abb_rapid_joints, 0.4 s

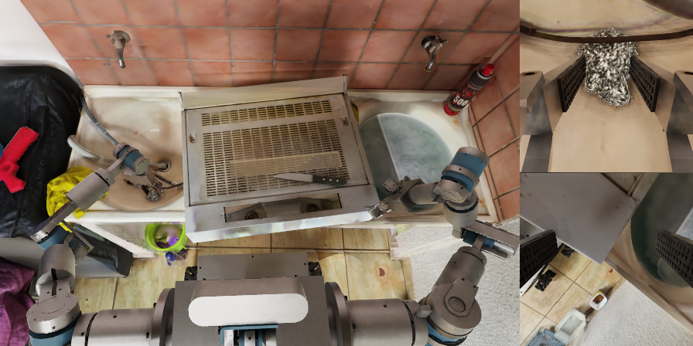R joints 158 -44 -102 -118 87 141 13, 341 -400 172, 28 4 -96, 62 -77 15, 92. L joints -128 -62 148 -75 -47 82 -30, 502 402 -152, -4 1 -100, -14 -99 0, 45. Camera 33 -8 1133, 39 -3 -92, -4 -100 1
T_ROB_R: MoveAbsJ [158.2,-43.9,-102.4,-117.9,86.5,141.0,13.3], vmax, fine, tool0;
T_ROB_R: g_MoveTo 92.4;
T_ROB_L: MoveAbsJ [-127.5,-62.3,148.5,-74.9,-47.4,81.7,-29.8], vmax, fine, tool0;
T_ROB_L: g_MoveTo 45.0;

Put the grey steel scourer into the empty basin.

T_ROB_R: MoveAbsJ [157.9,-43.3,-102.1,-117.9,86.7,140.9,12.9], vmax, fine, tool0;
T_ROB_L: MoveAbsJ [-126.6,-65.2,144.8,-71.7,-44.5,82.8,-27.1], vmax, fine, tool0;
T_ROB_L: g_MoveTo 0.0;
